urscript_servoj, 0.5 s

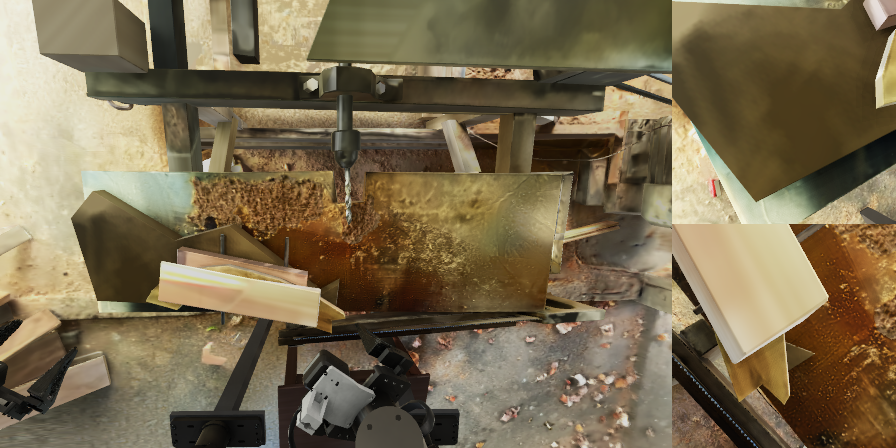R joints 20 89 87 -65 -15 -28, 316 -53 226, 25 37 -89, 78 -62 -4, 94. L joints 46 101 89 -68 35 72, 318 410 189, 50 -30 -81, -50 -87 1, 93. Camera 579 -41 637, -17 -1 -99, 0 -100 1
servoj([0.3543, 1.5617, 1.5191, -1.1384, -0.2657, -0.4883]) # right
rq_move(1) # right
servoj([0.7960, 1.7613, 1.5496, -1.1799, 0.6059, 1.2530]) # left
rq_move(3) # left

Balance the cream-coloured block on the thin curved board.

servoj([0.3443, 1.5581, 1.5172, -1.1036, -0.2948, -0.4584]) # right
rq_move(0) # right
rq_move(0) # left
